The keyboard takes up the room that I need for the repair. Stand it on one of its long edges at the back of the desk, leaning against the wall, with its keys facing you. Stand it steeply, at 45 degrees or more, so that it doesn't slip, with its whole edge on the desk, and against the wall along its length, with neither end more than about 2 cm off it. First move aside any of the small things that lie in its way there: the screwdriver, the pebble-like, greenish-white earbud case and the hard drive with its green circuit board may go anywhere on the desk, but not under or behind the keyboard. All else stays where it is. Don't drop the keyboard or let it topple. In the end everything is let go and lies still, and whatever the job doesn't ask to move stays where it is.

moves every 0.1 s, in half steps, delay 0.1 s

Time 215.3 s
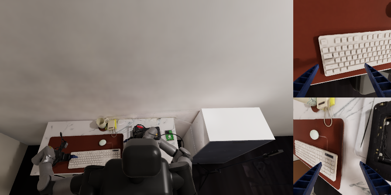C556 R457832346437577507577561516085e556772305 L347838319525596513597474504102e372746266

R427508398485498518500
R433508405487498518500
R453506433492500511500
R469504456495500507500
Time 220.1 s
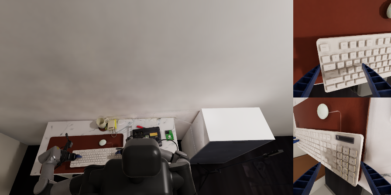C556 R448833327433574500574566511088e556774301 L360836321523596514597477505090e371742259

R556442504502502498500 L605462506503504492500
R562454505503500496500 L610470507502504490500
R566462503503500496500e538502466 L614476510504504489500
R569470502503500496500e534504457 L616480508504504487500
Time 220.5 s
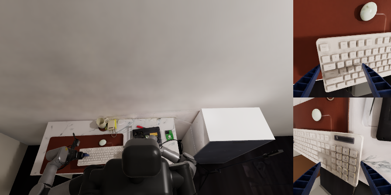C556 R465827329440580502579559512089e566773297 L378830322525596515596474504090e370738253

R568474504503502496500 L616482508504504487500
R570476504503502496500 L620484509504504487500
R573478503503500494500 L621486507504504487500
R572478505505500495500 L622484511504506487500
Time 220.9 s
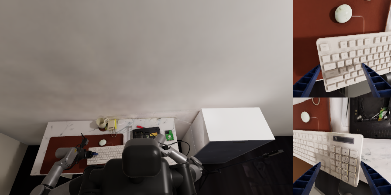C556 R484826330447585505584552511089e575770292 L397828323530594517595469503090e371740251

R572478506505500495500e550476480 L621480515506506487500
R571480512509500495500 L620478521511506486500
R568480520513500496500 L617480527513504486500
R561480533519500497500 L610480542520504489500
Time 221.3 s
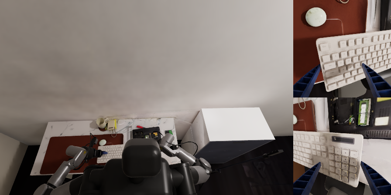C556 R503825334455588511589544514089e586764288 L416826327535591521593464500090e374746252

R557480545523502498500 L606478553526504492500
R547480555530502501500 L598478564532504493500
R540478562534500502500 L591478573536504494500
R529478568537500507500 L578478579539504495500
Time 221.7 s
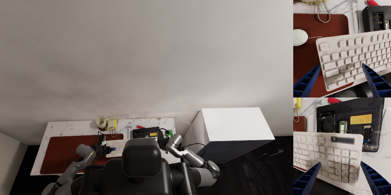C556 R516823345459587526591537519089e593759283 L429824338535587536593465493090e378754254

R519480574539498509500 L568478585541504495500
R511484575541498509500 L560480588543504495500
R507484576541500509500 L554482589543504495500
R503486576541500509500 L550482588543504495500
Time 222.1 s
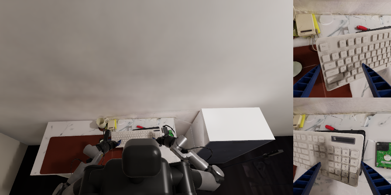C556 R524820363458573553590530531089e596757277 L437822358534571561594472481090e388766255

R502486580543500510500 L549482590543504495500
R502488582541500509500 L549482590543504495500
R502488582541498509500 L551482592545506496500
R502488584543498508500 L549484592545506498500
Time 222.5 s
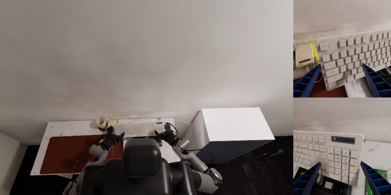C556 R529819379457556571590522538089e593760275 L442820375534552578594479473090e397773259

R500490583543498508500e472524534 L549486592543504497500e549532557
R496506581537498507500 L546500587539504499500e542524572
R494520580532498506500 L542512585533504498500
R486540567521496506500 L535534569521504498500
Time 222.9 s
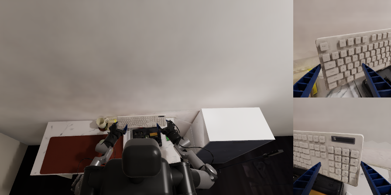C556 R534820396456533584590513542089e588764282 L446821393535529589594489467090e404778271

R480552555513496504500 L530546558513504498500
R475544536506496501500 L526540537506504499500
R474530524 L524526525504504501500
R474508512 L524508512
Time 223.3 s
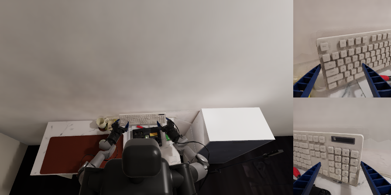C556 R535831407456527586590511543089e580766296 L447832403535523591594491466090e409777286

R473496503 L523494506
R474488499504496503500 L522486502505504497500
R474488499504496503500 L522488502505504497500
R474488499503496505500 L522488502
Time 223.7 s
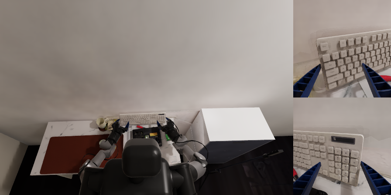C556 R535832407456527586590510542089e579766298 L448832404535522591594491466090e410777289

R472490497501496504500 L522488502
R472490497502496502500 L522488500
R474490497504496503500 L522488500
R474488499503494505500 L522488500
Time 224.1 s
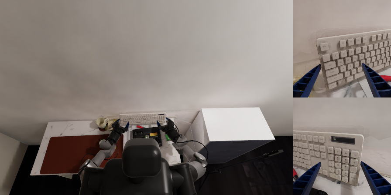C556 R535832407457527586590510542089e579766298 L448833404535522591594491466090e410777289

R474488497503494505500 L522488500
R474488499504494503500 L522488500
R474488499504496503500 L522488500
R474488499 L522488500
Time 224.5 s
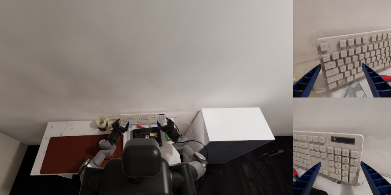C556 R535832407456527586590511543089e578766298 L448833404535522591594491466090e410777289

R473496503504498503500 L522496504
R470506507504500503500 L521504508
R471518517504502501500 L522514514
R472522523504504501500 L524520516
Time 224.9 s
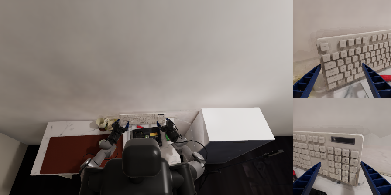C556 R534835409458527587591510540089e575768299 L447835405535522591594491467090e413776292

R473516518 L526516515
R474508510 L525506510
R474502508 L525498506
R473500505 L526498504
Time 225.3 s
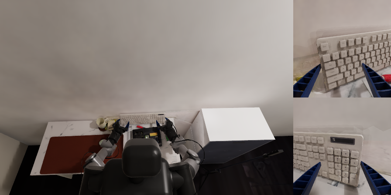C556 R534840411461527588592510538089e568769303 L447839407535522591594491467090e418775298

R475496504 L522498504
R479494504 L518496503
R490494508502496500514 L509496506500504500514
R500494512502496500514 L499498508500504500514
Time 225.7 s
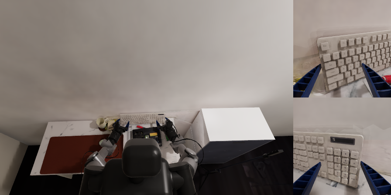C556 R534840412460526588592509539093e565769306 L448840408536522591593491466094e420775301

R503496509502498500509 L497496506502502500508
R506502503 L496500501
hold
hold
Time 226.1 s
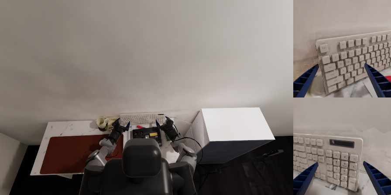C556 R534839413459525588591510540101e564768307 L448839409536521591593491465101e420774302

hold
hold
R502494490 L493492491
R508488479 L489488480
R526474454 L474480451
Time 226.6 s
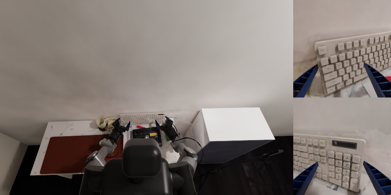C556 R534838412458525587591509541101e569768303 L448837407537520591593492464101e416775297

R536464433 L467470431
R542458422 L461466420
R540458422 L463466420
R528468442 L472476440
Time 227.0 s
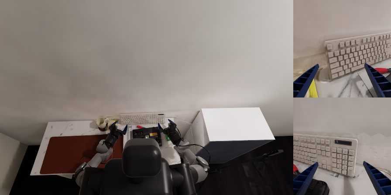C556 R541829398459525588591509541101e583767289 L442830393537520591593492464101e403776281

R519482463 L480486462
R509492483 L491494482
R507500493 L495500493
R504500499 L496502497
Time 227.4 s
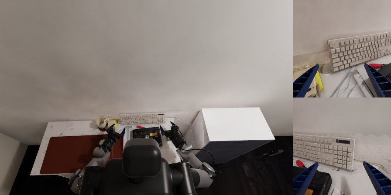C556 R543827394459525588591509540101e588765282 L440828389537520591593491464101e399775273

L496502497
L496502497
hold
hold
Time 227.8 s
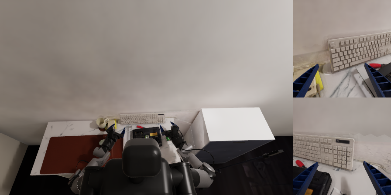C556 R543827393459525588591509540101e588765282 L440828388537521591593491464101e399775273

hold
hold
hold
hold
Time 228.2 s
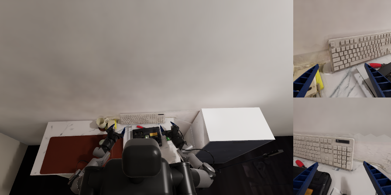C556 R543827393459525588591509540101e588765282 L439828388537521591593491464101e399775273

hold
hold
hold
hold
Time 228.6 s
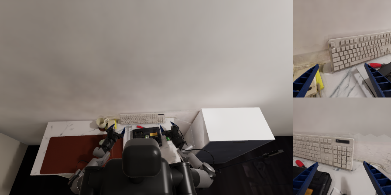C556 R543827393459525588591509540101e588765282 L439828388537521591593491464101e399775273

hold
hold
hold
hold
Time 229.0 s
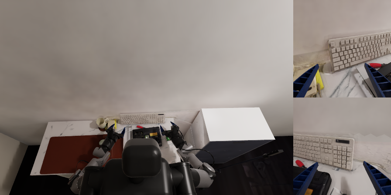C556 R543827393459525588591509540101e588765282 L439828388537521591593491464101e399775273

done
